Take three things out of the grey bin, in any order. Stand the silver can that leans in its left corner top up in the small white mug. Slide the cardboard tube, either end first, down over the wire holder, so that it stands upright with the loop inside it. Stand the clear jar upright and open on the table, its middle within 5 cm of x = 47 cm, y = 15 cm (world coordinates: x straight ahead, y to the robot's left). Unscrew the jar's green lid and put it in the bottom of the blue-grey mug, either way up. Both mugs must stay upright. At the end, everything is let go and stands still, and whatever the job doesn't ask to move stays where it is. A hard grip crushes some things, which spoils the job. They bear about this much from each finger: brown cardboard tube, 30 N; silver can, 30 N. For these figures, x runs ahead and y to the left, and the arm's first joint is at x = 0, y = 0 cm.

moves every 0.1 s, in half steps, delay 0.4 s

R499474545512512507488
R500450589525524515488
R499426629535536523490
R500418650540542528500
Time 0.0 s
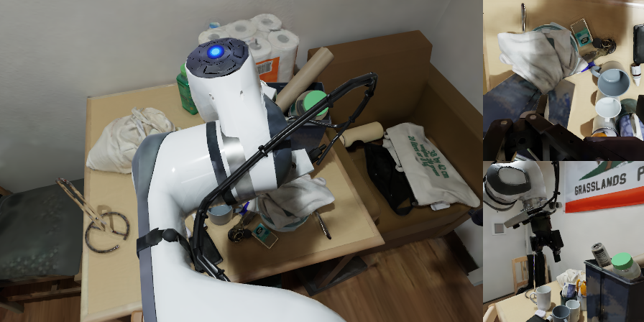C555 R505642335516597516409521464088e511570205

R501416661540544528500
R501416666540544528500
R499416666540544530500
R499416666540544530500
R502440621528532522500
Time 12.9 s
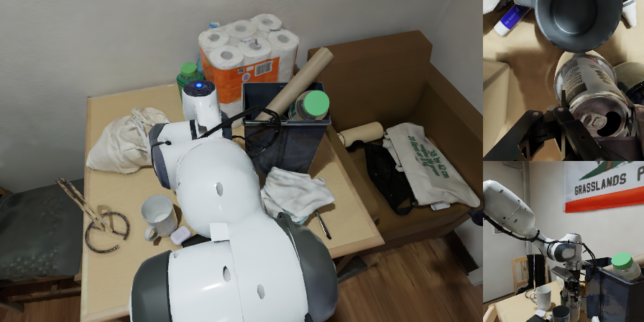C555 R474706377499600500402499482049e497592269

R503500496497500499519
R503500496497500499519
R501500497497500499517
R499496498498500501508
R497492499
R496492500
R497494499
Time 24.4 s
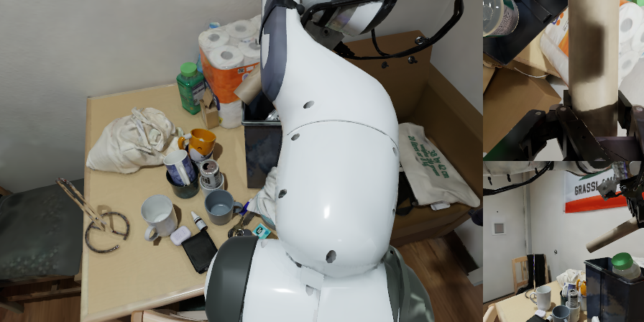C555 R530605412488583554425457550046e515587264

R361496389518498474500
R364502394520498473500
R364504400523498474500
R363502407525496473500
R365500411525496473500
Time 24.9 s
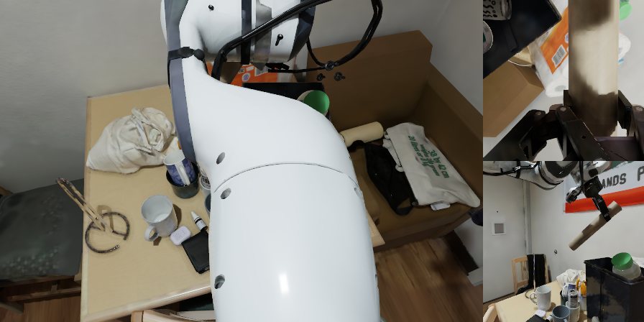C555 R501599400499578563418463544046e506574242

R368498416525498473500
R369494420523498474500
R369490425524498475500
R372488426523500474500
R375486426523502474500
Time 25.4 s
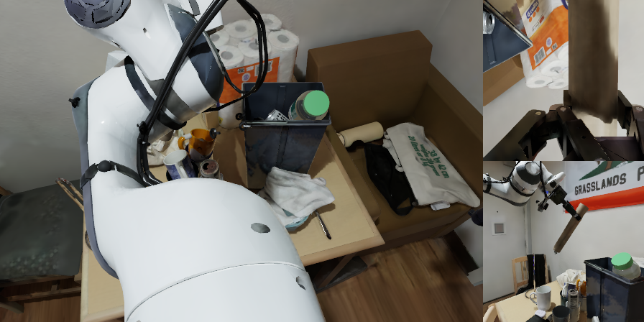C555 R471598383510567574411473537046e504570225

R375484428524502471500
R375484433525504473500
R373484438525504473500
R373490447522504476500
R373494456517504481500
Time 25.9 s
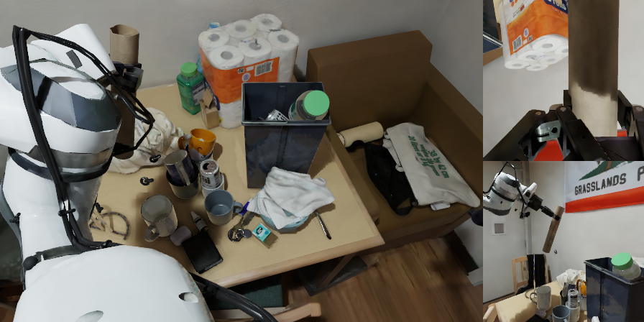C555 R441597368517552584406483530046e501570219

R377500465515504484500
R379506473512504488500
R380512475510504489500
R378514476508504489500
R414510492506504493500
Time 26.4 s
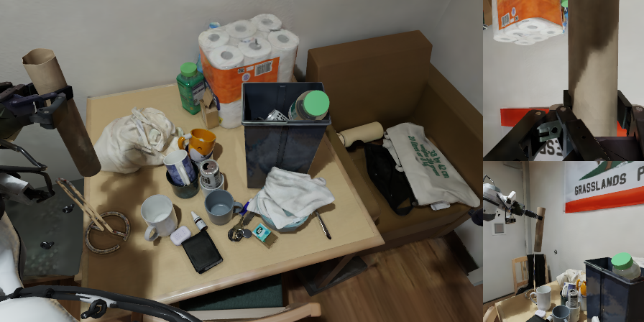C555 R416596351523536590404495527046e495570219

R451504508503504496500
R482496522502506499500
R499490527500506500500
R504488522500506500500
R504490518
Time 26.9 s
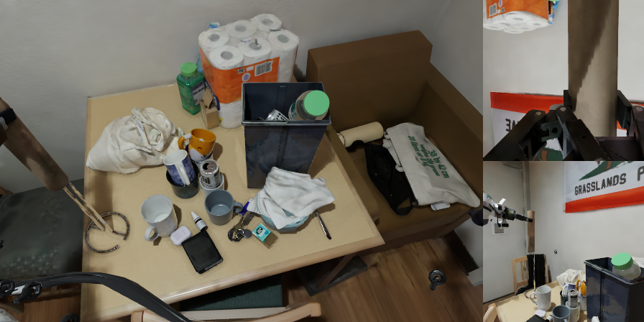C555 R395600342524529593403500526046e487573228

R503494516
R499498512
R498500505
hold
hold
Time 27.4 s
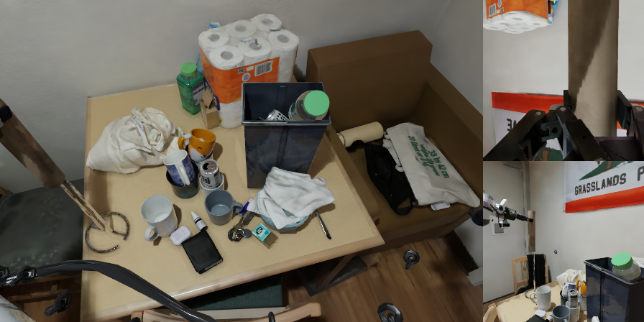C555 R394599344526528592404499527046e485574231

R500496496
R501498497
hold
hold
hold
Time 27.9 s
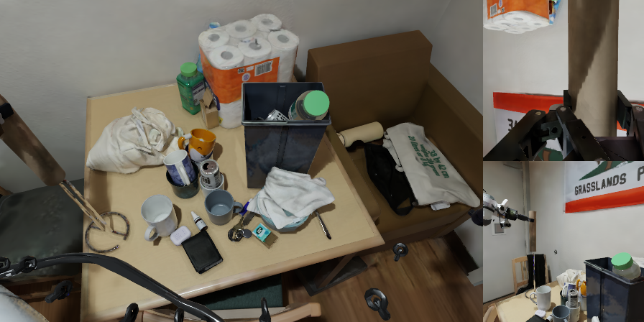C555 R393599345527529592404500528046e484575232

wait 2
R503508501503500501500
R504516505
R503528505
R502534504
R499536503
R498528501504500505500
R497526499504500505500
R497524499504500505500
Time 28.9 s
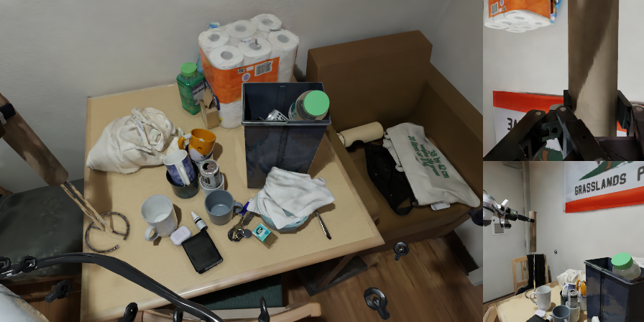C555 R394600345527528592404501528046e484575233

R497526499503500505500
R497528499503500507500
R498524501503500507500
R498518501504498505500
R498514501504498505500
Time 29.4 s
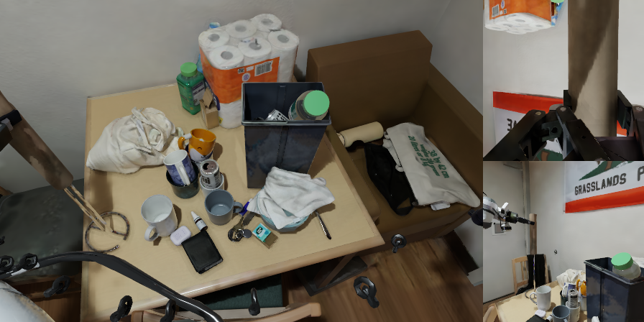C555 R394604346528528592404502529046e483575233

R497510499503498505500
R496508500503498505500
R496508500503498505500
R496508500503498505500
R496506500
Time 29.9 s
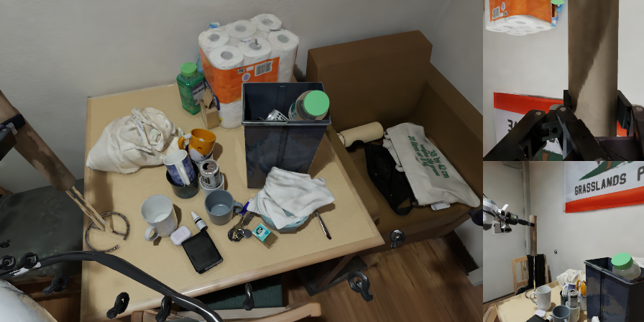C555 R394607346528527592404502529046e483575233

hold
hold
hold
R502496499
R502496499
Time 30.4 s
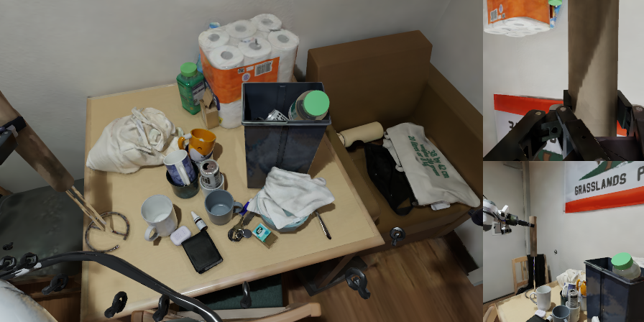C555 R394608346527527592404500528046e483575233

R504526498
R504556498
R502572499
R502588499
R498596501
R496602502
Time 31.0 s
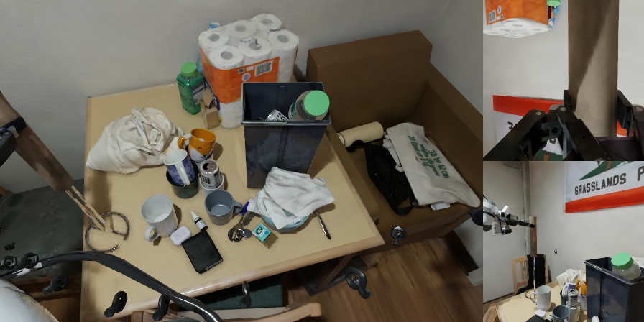C555 R394609346527527592404499528046e483575234

R495580503
R495580503
R494582501
R494592501
R492576502
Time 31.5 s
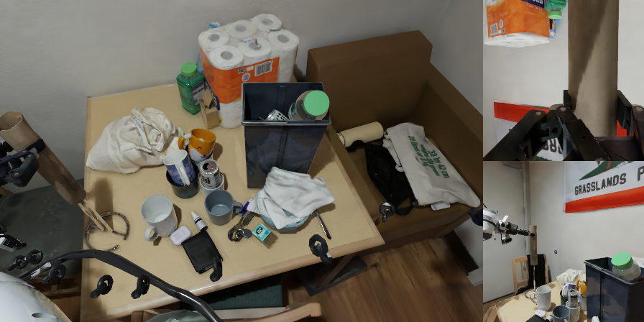C555 R395625345527527593404499528046e482576235

R492580502
R492582502
R494592501
R494576501
R496578502
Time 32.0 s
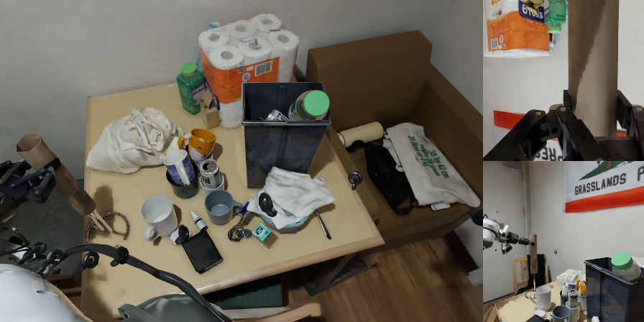C555 R395640345526527593404499528046e480578239

R496580502
R496584500
R496572500
R496566500
R498554501
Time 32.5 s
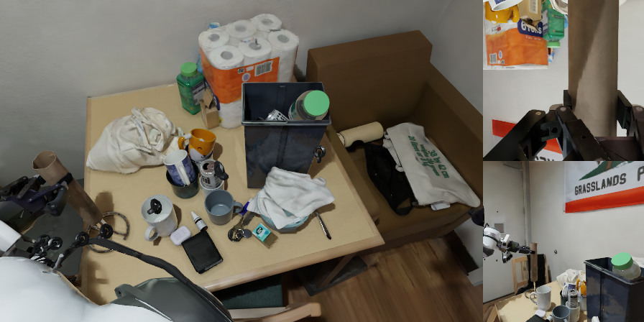C555 R395655345525528593404499527046e476581244

R498546501504504498500
R499540498504504498500
R499534498504506498500
R499526498504506498500
R497522499504504498500
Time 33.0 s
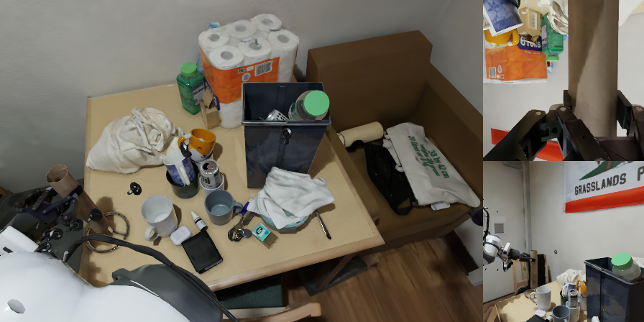C555 R394669345525529593403499526046e473585248

R498518501504504498500
R498518501504504498500
R498518501504504498500
R498514501504504498500
R498508501504504498500
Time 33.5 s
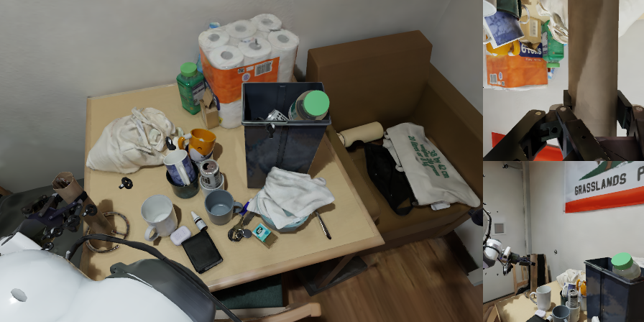C555 R395675345525529592404499526046e471587250

R498502501505504497500
R498500501505504497500
R496500500
R495500503
R495500504
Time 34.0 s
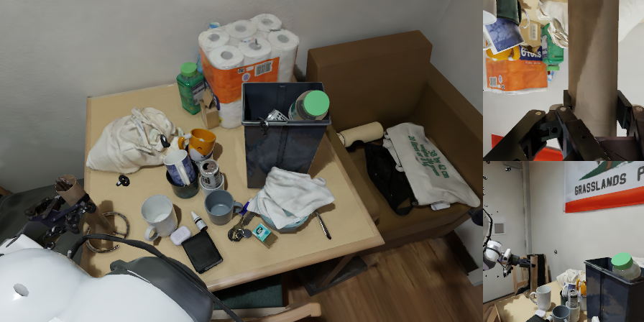C555 R395678345525529592404499526046e470589251

R495500504
hold
hold
hold
hold
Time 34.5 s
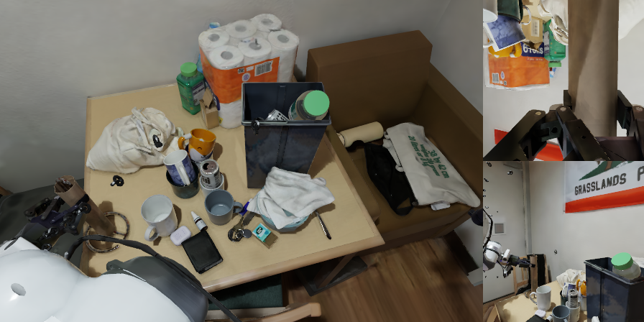C555 R394678345526526593404499528046e469590251

hold
R502498499499500498534
R502498499499500498534
R502498499499500498533
R502498499499500498524
R502500499499500498515
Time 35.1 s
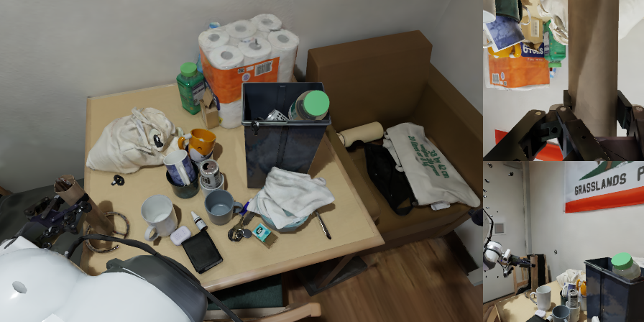C555 R394678345527527593404499528046e468590252

R502500499499500498506
hold
hold
hold
hold
